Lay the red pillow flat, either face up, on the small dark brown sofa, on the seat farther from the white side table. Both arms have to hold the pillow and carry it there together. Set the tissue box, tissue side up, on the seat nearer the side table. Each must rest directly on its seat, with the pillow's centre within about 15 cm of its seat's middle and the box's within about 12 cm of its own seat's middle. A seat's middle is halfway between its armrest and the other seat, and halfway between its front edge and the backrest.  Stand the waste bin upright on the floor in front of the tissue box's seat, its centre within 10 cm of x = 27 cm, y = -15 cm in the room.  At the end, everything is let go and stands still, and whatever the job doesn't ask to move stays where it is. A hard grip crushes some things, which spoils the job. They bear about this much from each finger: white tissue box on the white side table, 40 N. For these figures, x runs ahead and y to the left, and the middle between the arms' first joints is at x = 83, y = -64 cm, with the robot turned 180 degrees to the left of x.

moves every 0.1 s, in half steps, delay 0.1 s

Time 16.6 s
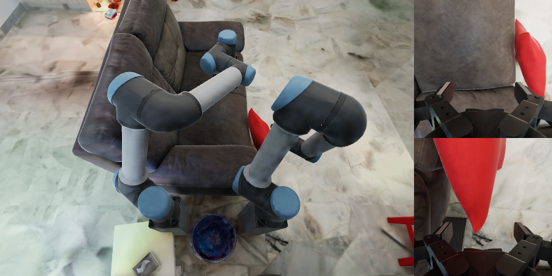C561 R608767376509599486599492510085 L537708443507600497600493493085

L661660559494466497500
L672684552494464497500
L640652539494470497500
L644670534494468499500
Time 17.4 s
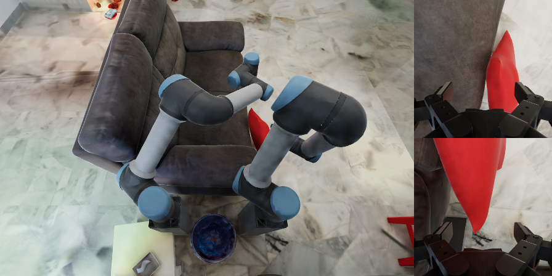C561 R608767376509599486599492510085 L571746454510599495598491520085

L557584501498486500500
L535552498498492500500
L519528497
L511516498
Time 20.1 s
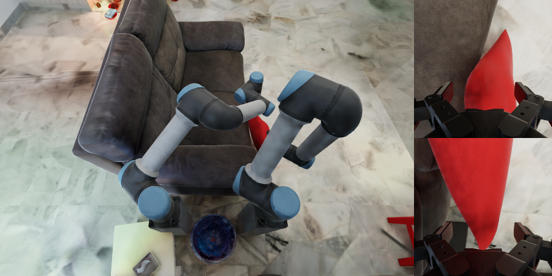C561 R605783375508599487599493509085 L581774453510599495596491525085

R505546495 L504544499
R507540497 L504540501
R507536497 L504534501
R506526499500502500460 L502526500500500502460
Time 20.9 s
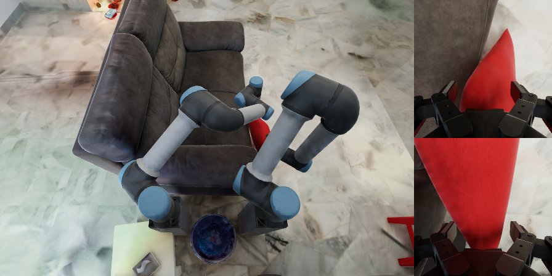C561 R606790374508599487599494509060 L582781453510599495596492525060

R504502501500502500460 L498502502500500500460
R502502500500502500460 L498502500500500500460
R502502500500500500460 L498502500500500500460
R502500500500500500460 L498502500500500502460
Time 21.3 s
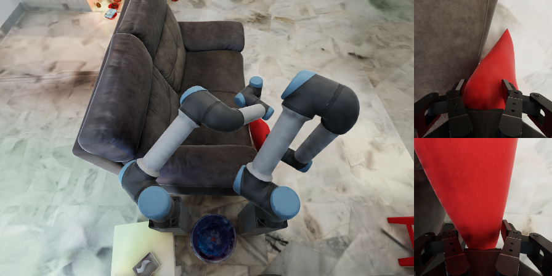C561 R606791374508599487599494509049 L582781453510599496596491525048

hold
hold
hold
hold
R503490505501502496490 L499490504503500496490
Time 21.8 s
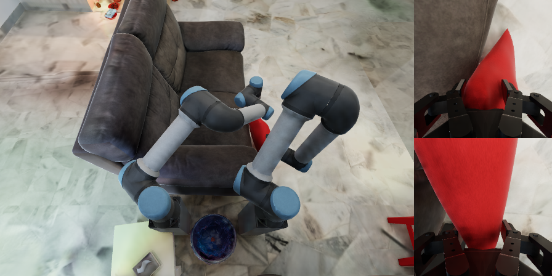C561 R606791374508599487599494509049 L582781453510599495596492525048

R507478507501502492490 L501480506503500494490
R508468511504502490490 L504468511504500490490
R510458514504502487490 L506460513504500487490
R512454516504500487490 L508452515505502485490
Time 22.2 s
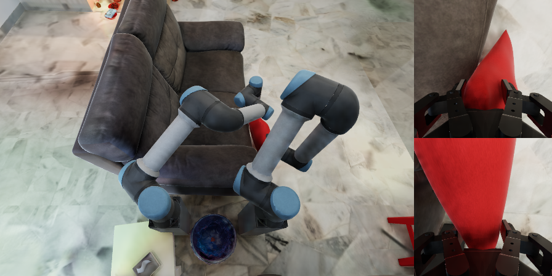C561 R607788374510599487599491508047 L582780454511599496596490525047

R511450518505500485490 L510446516505502485490
R511448518505500485460 L512442516505502483490
R511448518505500485460 L512440516505502483490
R510458516504500488460 L510448514504502487490
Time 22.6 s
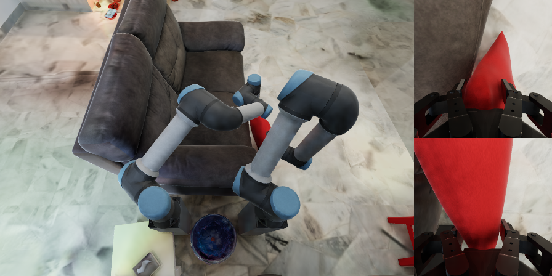C561 R608783376516598488599485508046 L583775455517599498596484525047

R510458516506500487490 L508446513505500485490
R509458518506500487490 L506446513505500485490
R509454520507500485490 L506442515505500483490
R511452522507500483490 L503440517507500481490
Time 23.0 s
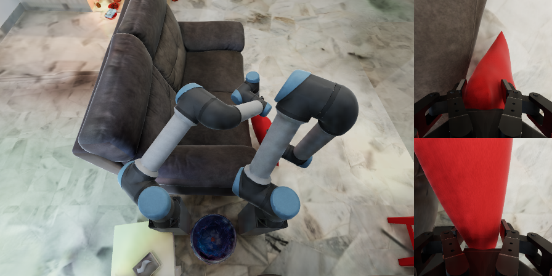C561 R609779378520597490598481507046 L583771457521598499595480524047

R511450522507498483490 L503438519507498481490
R510450524507498483490 L503436519507498481490
R510450524509498483490 L503436519507498481490
R511452522509498483490 L503438517507498481490
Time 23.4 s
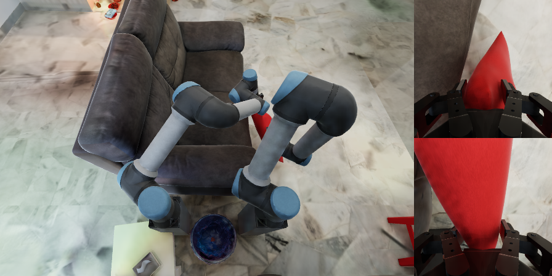C561 R610773380527596493596474508046 L583765459528596502593472524047

R507462517506500487490 L502450512505500485490
R506474513506500491490 L503460509504500488490
R505482509503500494490 L503470505503500492490
R503488507 L504476503
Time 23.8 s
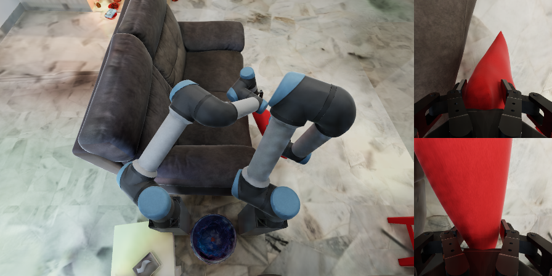C561 R611770382531595494595469507045 L583762460532595504591468524047

R503490505 L504480503
R501492504 L504480503
R501494504 L504484503
R502496502 L504486501
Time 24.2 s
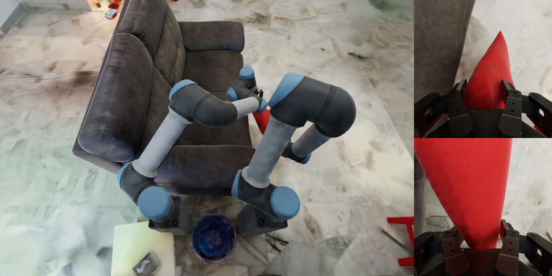C561 R611769382532595495595468507045 L583760460534594504591466524046

L502492500
L502496500
hold
hold
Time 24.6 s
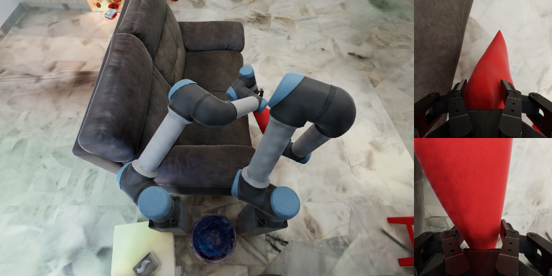C561 R611769382532595495595468507045 L584759461535594505591465524046

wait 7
R501490506503498496490 L497492504501500496490
R504482513504498490490 L495482507503498492490
R505472519506496487490 L492472511506496489490
R506466523507496485490 L488464514507496485490
R508462526509494483490 L487460516507494483490
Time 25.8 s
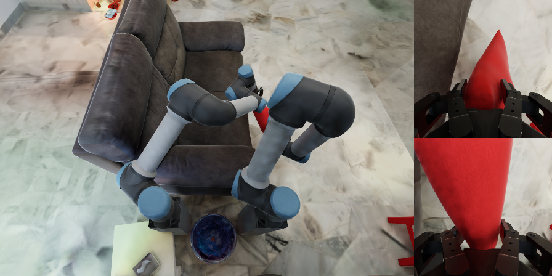C561 R612767384536593497593464507044 L583756462538592507589462524046

R508460528509494481490 L485458518507494483490
R508464524509494483490 L488464514507496485490
R506464525509494483490 L483464516507494483490
R506466527509494483490 L481466515509494483490
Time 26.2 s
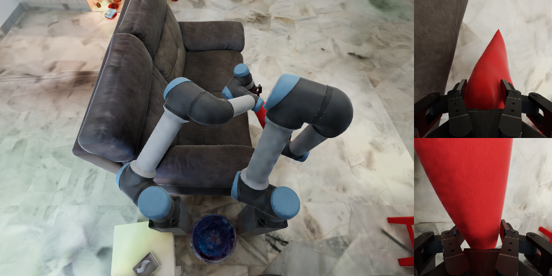C561 R612762387543590501590458508044 L582751464544589510586455525046

R505464529509492481490 L477466517509492481490
R507464534509492481490 L475464516509490481490
R507464534509492481490 L473464518509490481490
R507466532509492483490 L475468516509490483490
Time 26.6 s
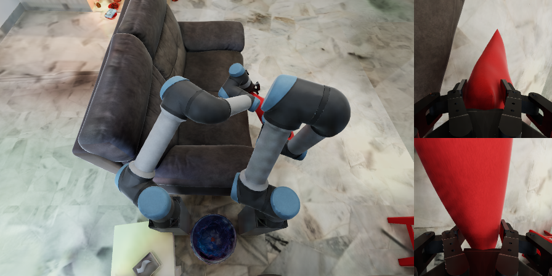C561 R613758390549587506586451509044 L579746466551585515581447525046

R505468533509490481490 L471470516509490483490
R505470533509490481490 L469474515509490483490
R504472535511488482490 L465474515511488482490
R504472537511488480490 L463474514511488482490
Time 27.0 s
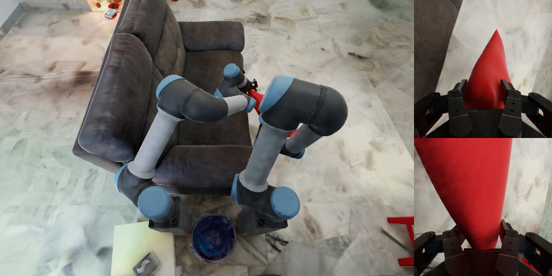C561 R614754394555583512582444511043 L576742468556580521576440526046

R504474539511488480490 L461474514511488482490
R503480531509490483490 L470482511508490485490
R503480531509490483490 L468484511508490485490
R501480533509488483490 L466486511509488483490
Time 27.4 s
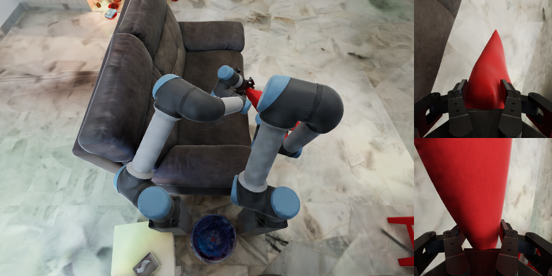C561 R614751398561577518577437512042 L572739469561575527570434527046

R500480536509488483490 L462486510509486483490
R500478538511486482490 L458486511509486481490
R499478540511486482490 L456486511511486482490
R499478542511486482490 L456486511511486482490
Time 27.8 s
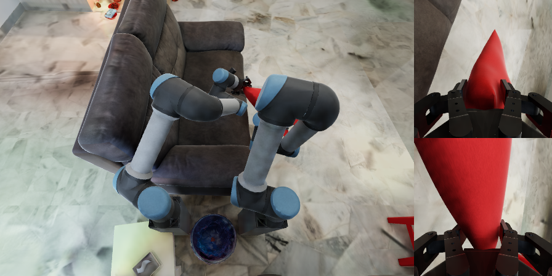C561 R614748402565572525571431513042 L567737471565569533563427528045

R499476542511486480490 L456486511511484482490
R499476542511486480490 L456486511511484482490
R499474544511484480490 L456488511511484480490
R499476542511484480490 L456488509511484482490
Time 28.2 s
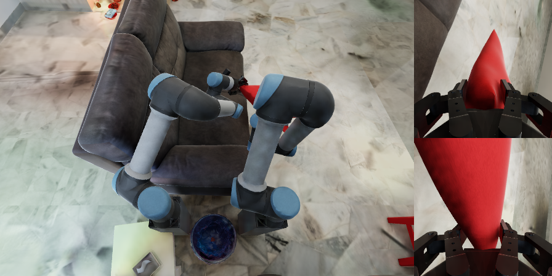C561 R614745408569565532565425513041 L562734472568561541555421527045

R497476542511484482490 L456492509509486481490
R495476542509486481490 L458496509509486481490
R495478542509486481490 L458498509509486483490
R495478542509486481490 L458500509509484483490
